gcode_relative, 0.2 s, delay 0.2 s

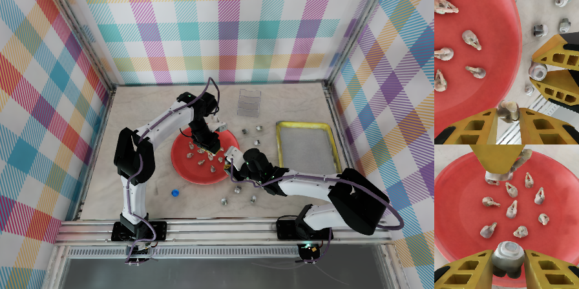R 237 -34 100, 53 63 -57, 81 -58 11, 23. L 268 28 145, -27 -35 -90, -56 -70 44, 17. Camera -168 -3 946, 50 2 -86, -1 -100 -2

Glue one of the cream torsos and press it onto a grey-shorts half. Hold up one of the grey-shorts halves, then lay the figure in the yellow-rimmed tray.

T1 G91 G1 X0.0 Y0.0 Z0.0 A0.0 B0.0 C0.0 S0.0
T2 G91 G1 X-3.5 Y0.1 Z-8.0 A0.3 B0.3 C0.2 S0.0
